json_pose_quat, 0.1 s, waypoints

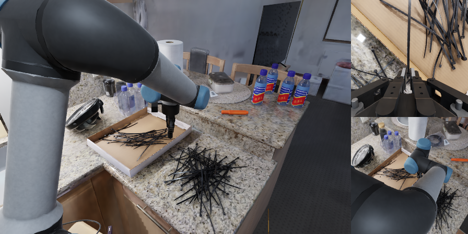R 560 228 91, -4 0 -100, 75 66 -3, 7. Camera -13 -236 619, 68 52 -51, 60 -80 0
{"arm": {"position": [0.560, 0.228, 0.091], "rotation": [0.019, -0.411, -0.912, 0.006], "gripper": 0.007}}

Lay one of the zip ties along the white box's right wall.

{"arm": {"position": [0.581, 0.264, 0.082], "rotation": [0.046, -0.043, -0.997, 0.045], "gripper": 0.000}}
